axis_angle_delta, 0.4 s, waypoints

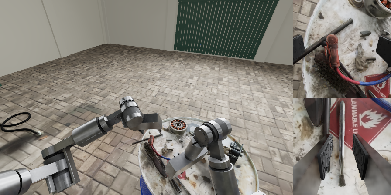R 395 -149 46, 16 9 -98, 50 -87 0, 26. L 592 -34 104, 35 -32 -88, -20 -94 26, 94. Base. Camera 55 -2 688, 83 -1 -55, -1 -100 0

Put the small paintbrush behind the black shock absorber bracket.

right position: -0.4 0.0 -3.0; rotation: 0.12 -0.98 -0.14 0.2; gripper: 2.3
left position: 0.0 0.0 0.0; rotation: -0.52 -0.85 -0.09 0.1
